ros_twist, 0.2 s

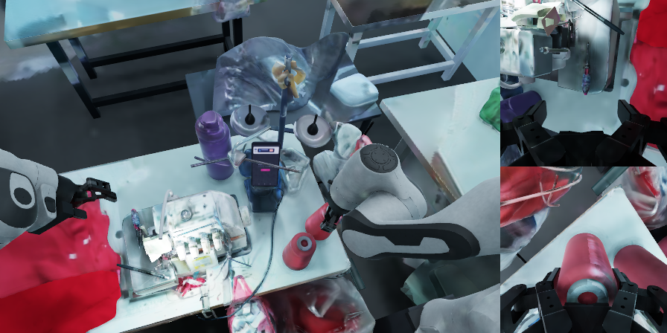R 339 -123 146, 7 8 -99, -77 64 0, 59. L 473 438 252, 3 -39 -92, -8 92 -39, 85. Camera 53 176 1048, 47 -13 -87, -27 -96 0

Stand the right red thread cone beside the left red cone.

right_twist: {linear: {x: 0.003, y: 0.003, z: -0.029}, angular: {x: 0.00, y: 0.00, z: 0.00}}
right_gripper: {position: 0.019}
left_twist: {linear: {x: 0.000, y: 0.000, z: 0.000}, angular: {x: 0.00, y: 0.00, z: 0.00}}
left_gripper: {position: 0.085}
